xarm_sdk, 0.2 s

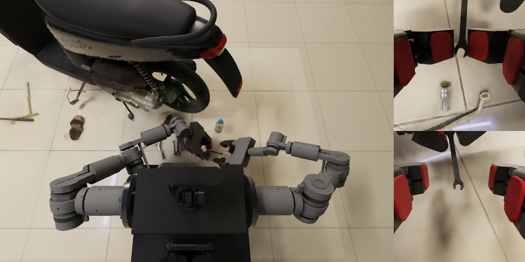R 333 -186 63, 22 46 -86, 91 -41 1, 106. L 355 -119 38, -10 -45 -89, -97 24 -1, 2. Camera -28 -15 1425, 36 -1 -93, 0 -100 1
right.set_servo_cartesian([332.8, -186.0, 63.4, 179.6, -30.8, 65.9])
right.set_gripper_position(850)
left.set_servo_cartesian([354.6, -119.5, 38.1, -179.4, -27.4, -104.0])
left.set_gripper_position(19)

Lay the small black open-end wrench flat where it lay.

right.set_servo_cartesian([330.8, -184.2, 61.4, 179.4, -30.9, 65.9])
right.set_gripper_position(849)
left.set_servo_cartesian([354.7, -119.5, 38.1, -179.5, -27.4, -104.0])
left.set_gripper_position(0)
